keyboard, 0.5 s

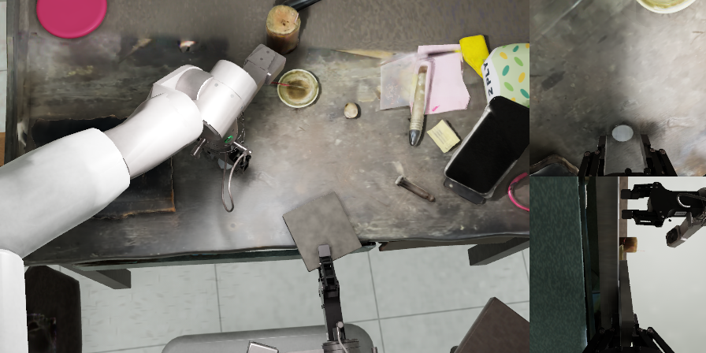R 93 1017 157, -12 -1 99, 1 -100 -1, 12. L -65 1000 306, 0 100 0, 85 0 -53, 40. Camera 1023, 0 96 27, 100 0 0

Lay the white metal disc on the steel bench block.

R> x12 L> a1 f9 x1
